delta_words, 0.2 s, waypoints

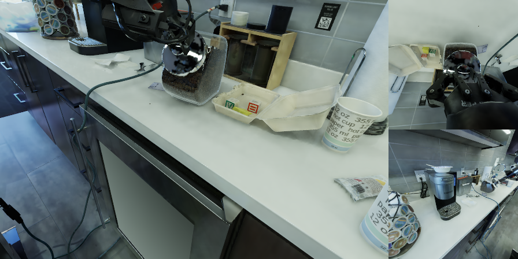R -29 127 561, 33 77 54, -85 -1 53, 41. Camera 297, 5 56 83, 100 -9 0

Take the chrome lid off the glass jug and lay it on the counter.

R left 1 up 2 near 2 tipaway 0 close 39
